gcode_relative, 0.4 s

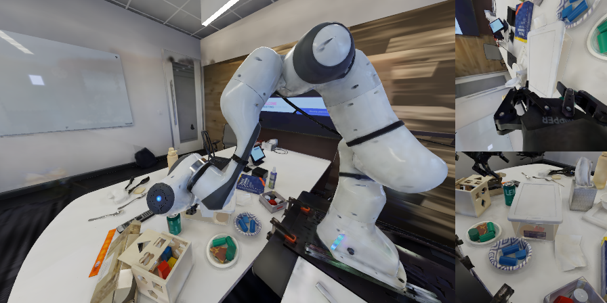R 518 252 238, 49 -63 -60, -34 49 -80, 75. Camera 81 547 649, 63 -70 -34, -74 -68 3

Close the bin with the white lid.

G91 G1 X-0.8 Y0.2 Z-2.6 A0.1 B0.0 C0.2 S87.4
